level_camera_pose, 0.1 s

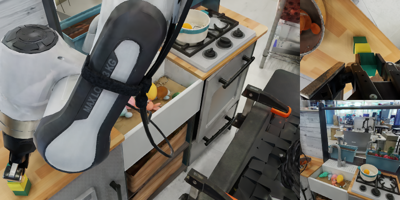R -266 574 347, -32 95 0, -2 -1 -100, 29. Camera 823, 0 72 69, 100 0 0
R434643337468595500498499400029

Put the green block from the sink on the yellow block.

R432645337467594501497500400000
